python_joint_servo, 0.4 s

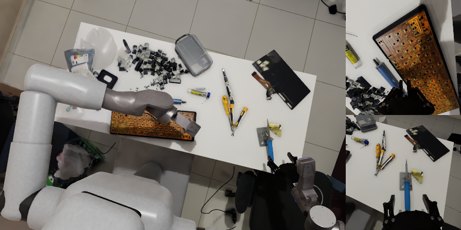R joints 56 125 -100 -110 65 -5 29, 255 -493 111, 62 27 -74, 39 -92 0, 69. L joints -87 9 108 -97 -26 62 -52, 332 -28 50, 4 2 -100, -93 36 -3, 10. Camera 238 -92 1024, 9 3 -100, 23 -97 -1
right.servo_j([0.980, 2.181, -1.749, -1.923, 1.138, -0.087, 0.498])
right.gripper.move(0.069)
left.servo_j([-1.522, 0.157, 1.885, -1.686, -0.457, 1.084, -0.915])
left.gripper.move(0.010)

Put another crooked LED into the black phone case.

right.gripper.move(0.070)
left.servo_j([-1.522, 0.105, 1.899, -1.635, -0.501, 1.075, -0.884])
left.gripper.move(0.011)
